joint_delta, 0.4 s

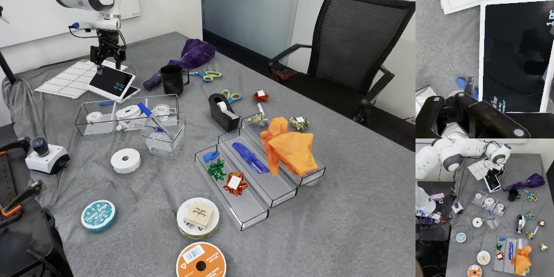R joints 13 51 14 -80 -9 112 101, 585 265 77, -30 -8 -95, 92 25 -31, 86. Camera 245 -732 572, 48 58 -66, 75 -66 -3

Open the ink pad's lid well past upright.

R469294519201515662525485
